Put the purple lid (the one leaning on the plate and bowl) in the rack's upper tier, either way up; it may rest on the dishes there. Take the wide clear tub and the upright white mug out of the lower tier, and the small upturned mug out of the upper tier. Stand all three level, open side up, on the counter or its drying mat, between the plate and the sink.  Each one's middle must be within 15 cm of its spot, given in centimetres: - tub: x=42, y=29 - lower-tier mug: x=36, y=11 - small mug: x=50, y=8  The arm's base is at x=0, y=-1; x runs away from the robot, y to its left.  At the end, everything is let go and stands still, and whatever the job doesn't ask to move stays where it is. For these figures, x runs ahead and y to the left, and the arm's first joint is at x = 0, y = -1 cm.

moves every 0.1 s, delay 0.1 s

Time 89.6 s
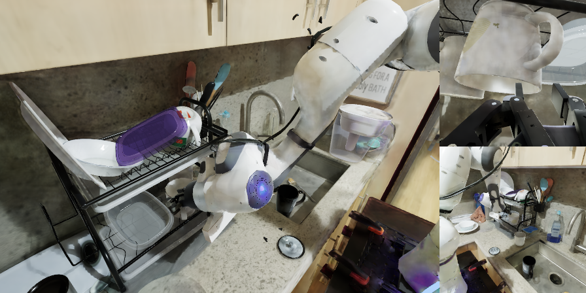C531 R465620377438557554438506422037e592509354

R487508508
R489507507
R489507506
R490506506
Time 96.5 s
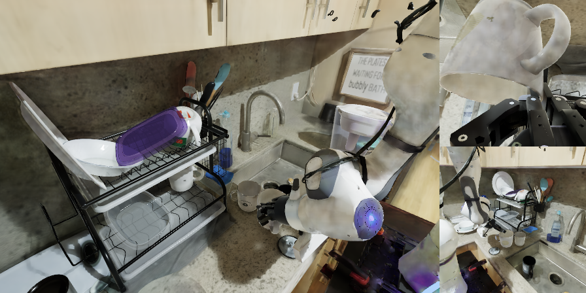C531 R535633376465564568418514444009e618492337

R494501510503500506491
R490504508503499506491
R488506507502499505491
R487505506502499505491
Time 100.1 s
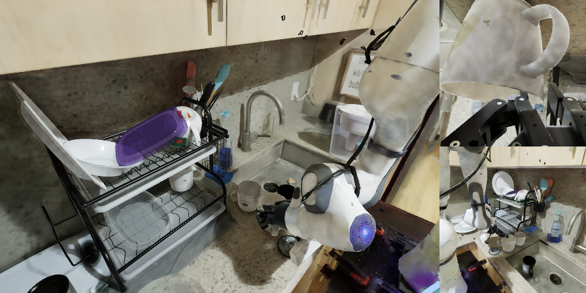C531 R536641380464561571416511447032e610495344

R500498498
R500498499
R500498499
R500498500
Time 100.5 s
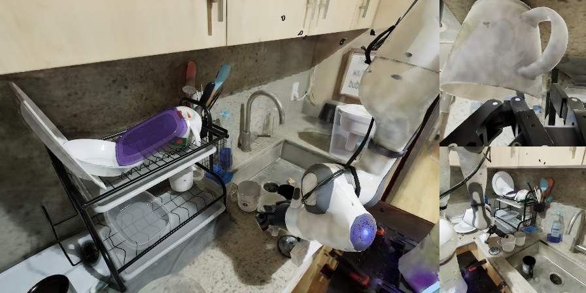C531 R536641380463561570417512446036e610495344

R500498500
hold
hold
R501478492501499499500
R501457483501498498500
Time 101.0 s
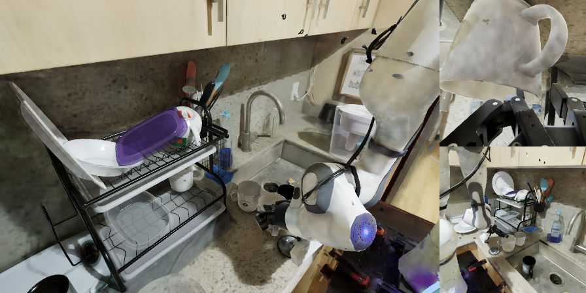C531 R535640380463561570417512446036e611495343

R488456476504492494500
R476461474506486491500
R478476480506487492500
R472491481506486489500
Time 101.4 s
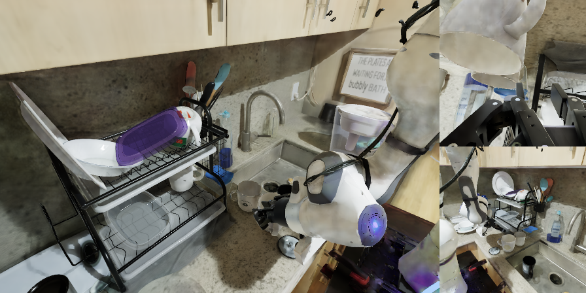C531 R531629373462562569422519440036e618491335

R465499480506485487500
R468503484504488489500
R463507481504487488505
R460510479504486486505
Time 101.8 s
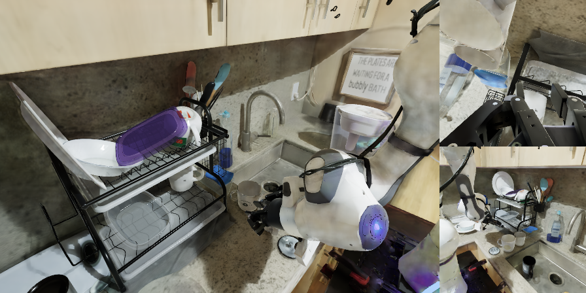C531 R524625368459561567435531431037e619491334

R466511483503489488500
R462511481503488487500
R459512480505485485500
R454511477506483483500
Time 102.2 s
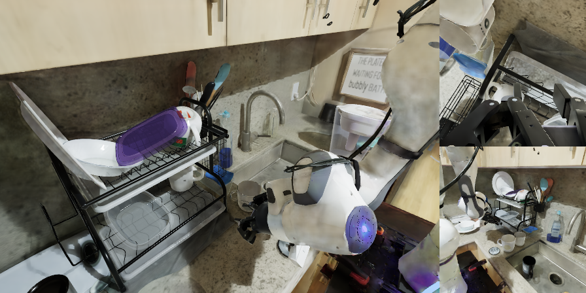C531 R515625363457563564449542425041e615493336

R451512475506482483500
R450512475506481482505
R449513475507481482505
R449514475507481481505
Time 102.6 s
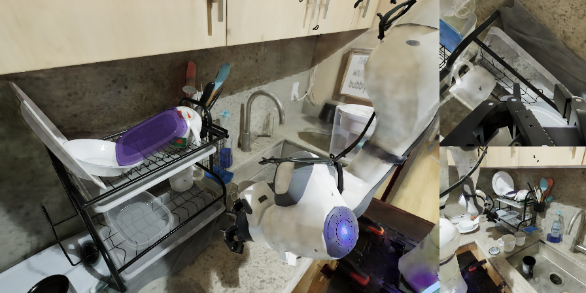C531 R503624355455566560474554420044e609495338

R449515475507482481500
R462515483505488486500
R462515484506488487500
R461515483507487485500
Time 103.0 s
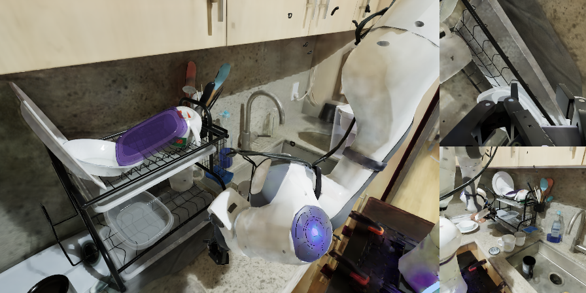C531 R491624348455570555498561421047e602499341

R468514487506490488500
R464514485506490487500
R461515484507488486500
R467516488506491488500
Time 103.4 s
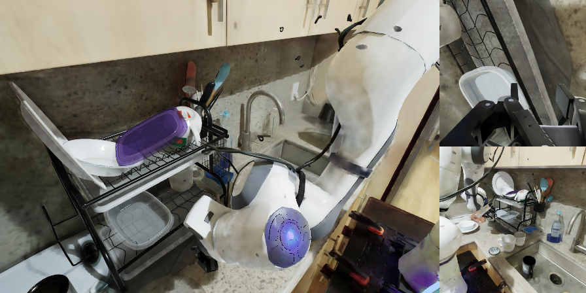C531 R483624344455572553514564425047e597502343

R462518490506490487500
R460520492506490486500
R461520494505491487500
R463522501504493489505
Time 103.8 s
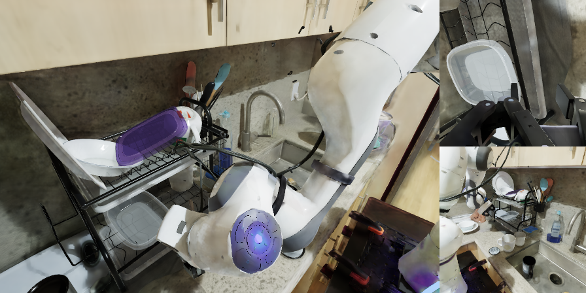C531 R474623339456574551532566432047e591507344

R468524506503495491505
R472524510503497492500e472530503
R477524511503499493500e475527502
R480522510503500494500
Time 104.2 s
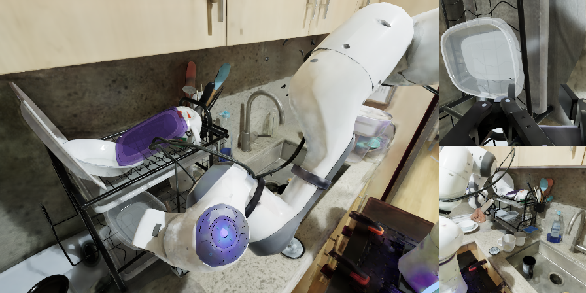C531 R464625340457576549544564438053e585513346

R484521508503500495500
R486521508503500496500
R488521508503501496500
R489520508503501496500
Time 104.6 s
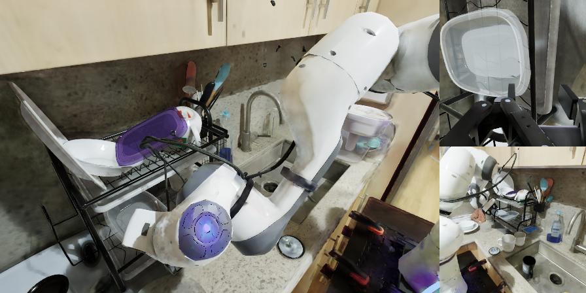C531 R460626341458577548548564440053e582516347

R488520508503501496500
R491519508502502496500
R494519507502503496500
R497519506502503497500
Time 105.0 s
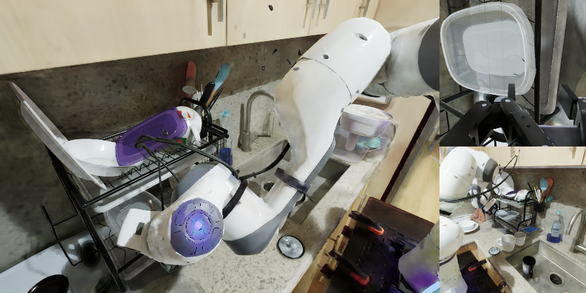C531 R457626342458577548550564441053e581518347

R498519505502503497500
R499518505502503497500
R499518505502503497500
R499516504502503498500
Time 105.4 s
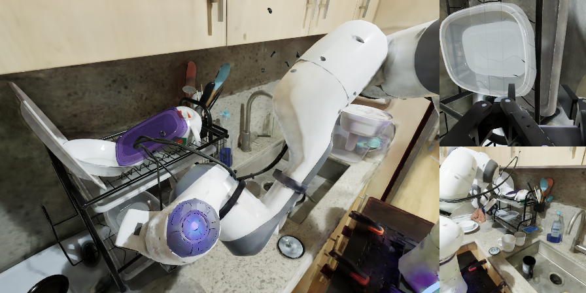C531 R457628343459577548551563442053e580519347

R499511502
R498505501
R499500501
R500497501
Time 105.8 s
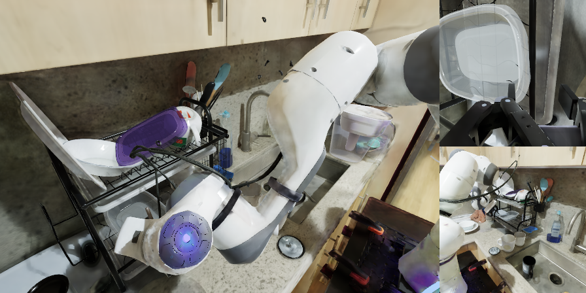C531 R456632343462578550551563441053e578522347

R501497501
R502498501
R502498501
R502498501
R502498501
R502498501
R502498501
R502498501
R502498501
R502498501
R502499501
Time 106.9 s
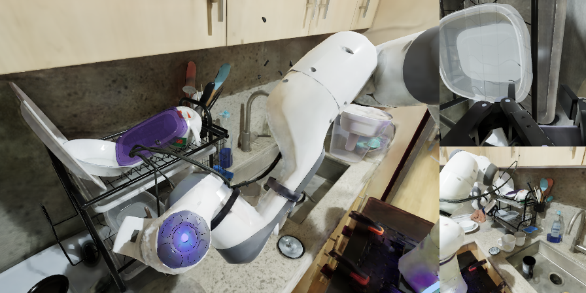C531 R456631343461577550550563441053e577522347

R502499500
R503500500
R502500500
hold
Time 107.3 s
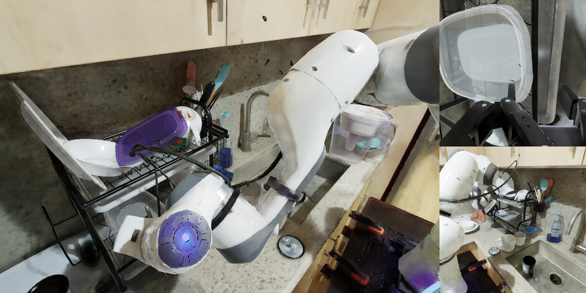C531 R456631343461577550550563441053e578522347

hold
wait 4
R496509504499500499500
R494515508
R491520510498500498500
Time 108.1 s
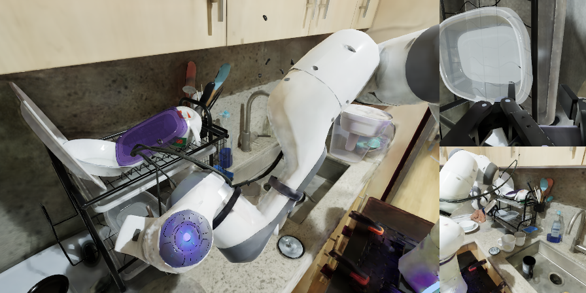C531 R457631344462577551550563441053e578522347

R491519507497499499500
R488520504497499499500
R485519503497498499500
R484518502497498499500
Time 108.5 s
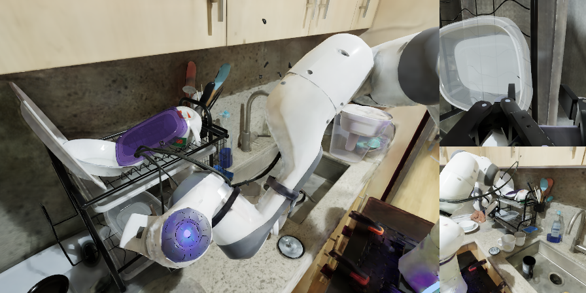C531 R458634348463578551550563440053e577523348

R483518502497498499500
R484517502497498499500
R484517502497497499500
R484517502497497499500
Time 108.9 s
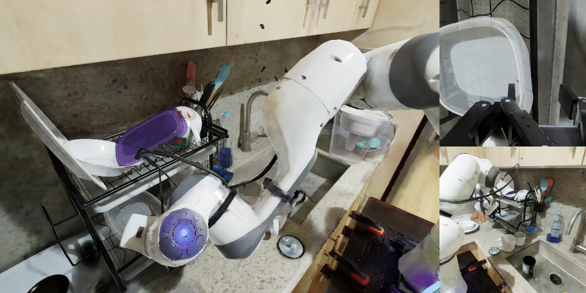C531 R457637349464578551550562439053e576525349

R484515501498497499500
R485512499498497499500
R486510498498497499500
R487509497498497499500
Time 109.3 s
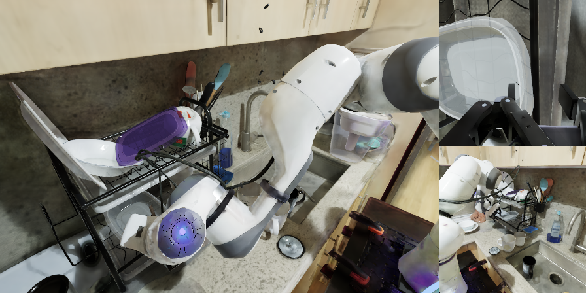C531 R456639350464579550549561438053e575526350

R488508497498497499500
R488508497498496499500
R490508497499497499500
R493507498
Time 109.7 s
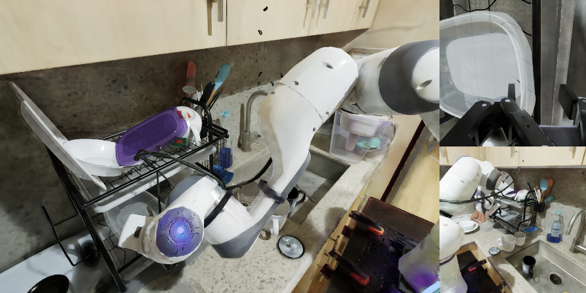C531 R454640350464579549551561439053e575528350

R496504499
R498501498
R499498498
R500497498
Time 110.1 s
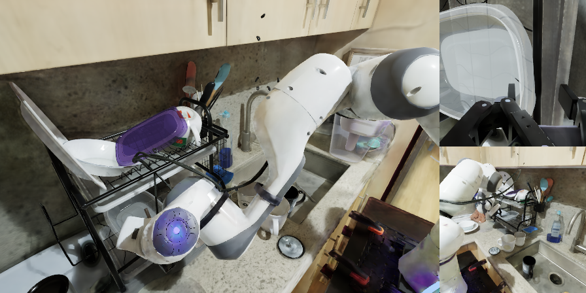C531 R453642350464580548552560439053e573530351

R501497498
R502498500
R502498501
R503498502
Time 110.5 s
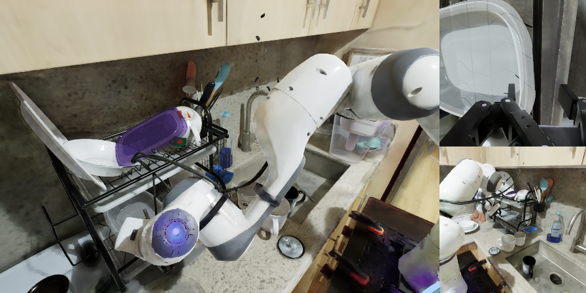C531 R452642349463580547552560439053e573530350

R503498502
R503498502
R503498502
R503498502
R503498502
R503498502
R503498502
R503499501
R503499501
R503500500
R502500500
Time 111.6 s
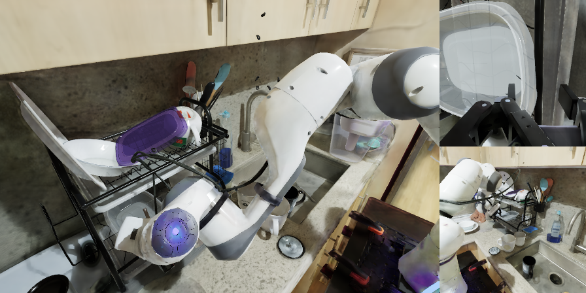C531 R452641350463580548552560440053e573530350

hold
hold
R500500500499501500460
R500500500499501500460
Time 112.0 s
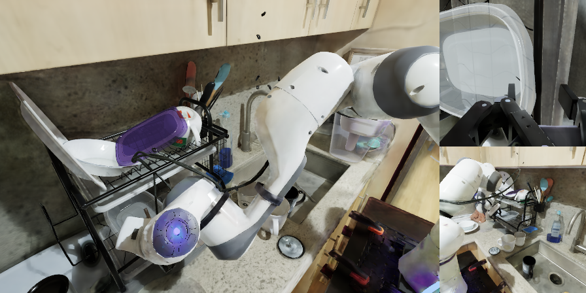C531 R453641350463580548552560440053e574529350

R500501499499501500460
R500501499499500500461
R500501498499500500470
R500501498499500500480
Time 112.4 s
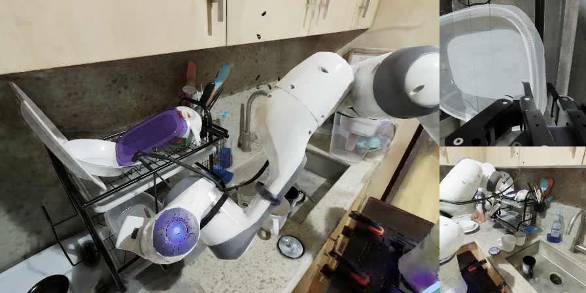C531 R453641350463580548552560440020e574529350

R500501499499500500484
R500501499499500500484
R500501499499500500484
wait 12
R505486496502500501490
R510471493503500502490
R526462487504500503490
